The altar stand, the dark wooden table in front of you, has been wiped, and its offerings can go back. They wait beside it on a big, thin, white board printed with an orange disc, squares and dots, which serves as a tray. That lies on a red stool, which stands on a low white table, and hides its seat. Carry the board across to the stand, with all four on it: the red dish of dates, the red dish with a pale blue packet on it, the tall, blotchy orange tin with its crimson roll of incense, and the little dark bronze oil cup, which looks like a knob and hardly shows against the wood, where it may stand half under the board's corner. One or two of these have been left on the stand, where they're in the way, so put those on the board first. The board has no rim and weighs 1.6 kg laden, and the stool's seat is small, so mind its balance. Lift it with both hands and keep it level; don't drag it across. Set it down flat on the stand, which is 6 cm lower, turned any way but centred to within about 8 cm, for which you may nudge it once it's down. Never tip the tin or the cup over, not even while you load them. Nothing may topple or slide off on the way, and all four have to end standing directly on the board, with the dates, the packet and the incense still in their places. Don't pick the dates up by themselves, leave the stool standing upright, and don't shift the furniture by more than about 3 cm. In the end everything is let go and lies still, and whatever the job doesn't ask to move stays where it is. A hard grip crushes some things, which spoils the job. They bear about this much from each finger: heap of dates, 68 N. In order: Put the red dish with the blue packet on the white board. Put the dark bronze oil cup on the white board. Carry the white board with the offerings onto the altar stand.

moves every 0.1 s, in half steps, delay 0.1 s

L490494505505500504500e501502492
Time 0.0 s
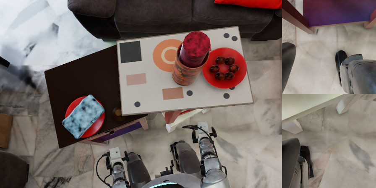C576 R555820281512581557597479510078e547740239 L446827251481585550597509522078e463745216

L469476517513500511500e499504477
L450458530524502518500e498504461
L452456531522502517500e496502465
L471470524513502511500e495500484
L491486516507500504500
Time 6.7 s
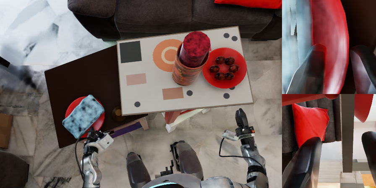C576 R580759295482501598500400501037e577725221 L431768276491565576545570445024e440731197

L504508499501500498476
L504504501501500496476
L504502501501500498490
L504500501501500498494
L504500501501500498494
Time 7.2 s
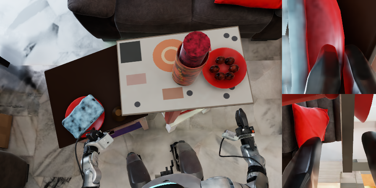C576 R580759295482501598500400501037e577725221 L431769276491565575545570445007e440731197

L504500501501500498494
L502478501
L503454499
L500418500
L492392506
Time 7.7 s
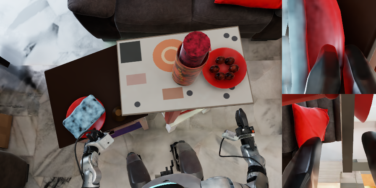C576 R580759295482501598500400501037e577725221 L433766276493567574546568443007e439730197

L492380506
L493380502
L493416502
L493456502
L492484504
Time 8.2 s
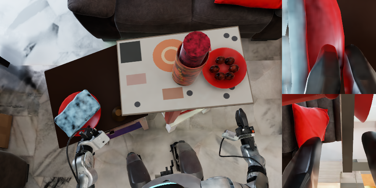C576 R580759295482501598500400501037e577725221 L432746276493567574546568443007e434724198

L490486505
L490488505
L491488503
L492490504
L495492503
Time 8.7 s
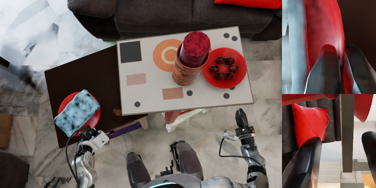C576 R580759295482501598500400501037e577725221 L432745276493566575547568444007e434724198

L495494503
L496496501
hold
hold
hold
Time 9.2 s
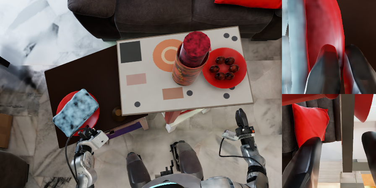C576 R580759295482501598500400501037e577725221 L431744276492565575546570445007e434724199

hold
L506502506
L513502512
L528504524498504499494
L542506532499506497494
L555510538497508497494
L559514540494508498494
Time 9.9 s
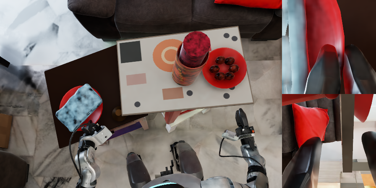C576 R580759295482501598500400501037e577725221 L436743282493563577544571445007e434724205

L559514540494508500494
L559514540494506498494
L559516538494506498494
L559510538496506501494
L559510538496508501494
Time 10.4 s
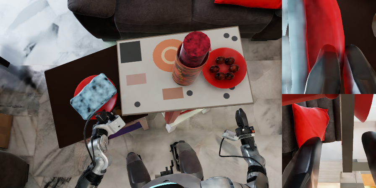C576 R580759295482501598500400501037e577725221 L449743292498564577542571443007e436726219

L561508538496508501494
L559508540496508501494
L559508540496508501494
L558506542496508501494
L558504542497510501494
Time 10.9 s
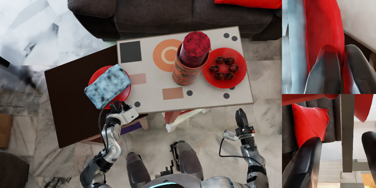C576 R580759295482501598500400501037e577725221 L462743301503565576538570439007e442727231

L558504542497510503494
L561502545499510502494
L561500547501510503494
L561502547501512503494
L558504548499512502494
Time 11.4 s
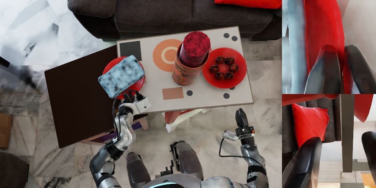C576 R580759295482501598500400501037e577725221 L474744311508565575534569436007e450726241

L563504547499514502494
L545504531499510502494
L540504527499508502494
L540502527500508500494
L545500529502510501494
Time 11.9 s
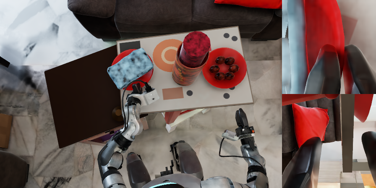C576 R580759295482501598500400501037e577725221 L482746319510566574530569434007e457724247

L534498519502508501494
L524500516502506501494
L525500514503506499494
L527502515503508499494
L530496512503508499494
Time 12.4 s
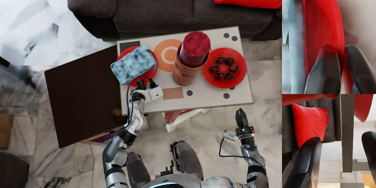C576 R580759295482501598500400501037e577725221 L485748323512566574528569433007e461723249

L522496509503506499494
L519496506
L520498504503506499494
L518502502
L519504500
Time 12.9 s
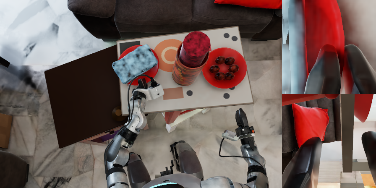C576 R580759295482501598500400501037e577725221 L486750324512566574528570434007e463723250

L519502500
L519498500
L520498498500504500515
L520498498500504500515
L520498498498504499512
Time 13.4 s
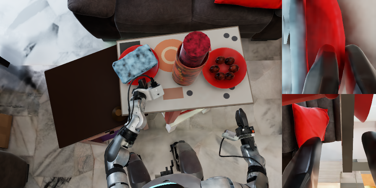C576 R580759295482501598500400501037e577725221 L486750324513565575527570434013e463723249

L516498497
L507500498
L503502497
hold
hold
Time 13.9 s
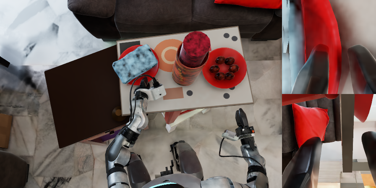C576 R580759295482501598500400501037e577725221 L488750324514565574526570434019e464723250

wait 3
L509478480
L515456461
L511450447500500494500
L492462445500496487500
L471480447497494476510
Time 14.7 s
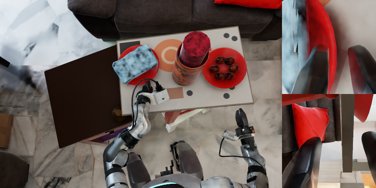C576 R580759295482501598500400501037e577725221 L491743317517566574527569433019e461723248

L453490451495490469510
L441496454494488465513
L448498454493492462509
L443500455495492463511
L445500455497492463508
